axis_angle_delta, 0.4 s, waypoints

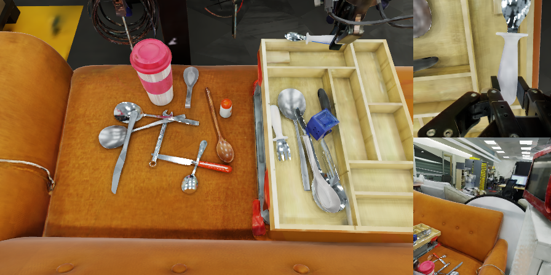R 367 340 210, -6 5 -100, -95 30 8, 24. Camera 776 -18 634, -45 7 -89, 17 99 0

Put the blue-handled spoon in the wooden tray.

position: 0.2 0.2 -0.3; rotation: -0.39 -0.63 -0.67 0.4; gripper: 0.0
